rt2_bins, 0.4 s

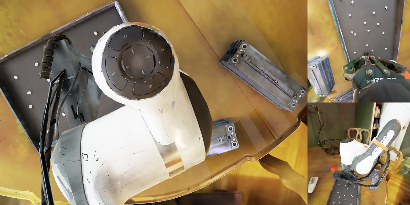R 587 190 20, -1 0 -100, 96 30 0, 5. Camera 583 223 681, -9 -15 -98, 2 -99 15

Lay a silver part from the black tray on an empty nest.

0 92 108 157 128 128 128 255
